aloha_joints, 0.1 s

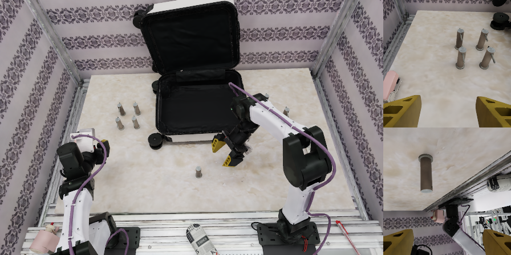R joints 21 104 80 -77 -44 81, 232 -86 139, -39 59 -71, -88 -46 10, 60. L joints 21 47 23 -3 16 7, 295 356 160, 89 2 -46, 3 -100 0, 46. Camera -174 -15 977, 54 3 -84, -2 -100 -4
[0.375, 0.824, 0.404, -0.061, 0.279, 0.123, 0.50, 0.360, 1.817, 1.400, -1.342, -0.770, 1.413, 0.64]

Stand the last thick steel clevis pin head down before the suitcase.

[0.375, 0.824, 0.404, -0.061, 0.279, 0.123, 0.50, 0.345, 1.769, 1.445, -1.375, -0.757, 1.370, 0.65]
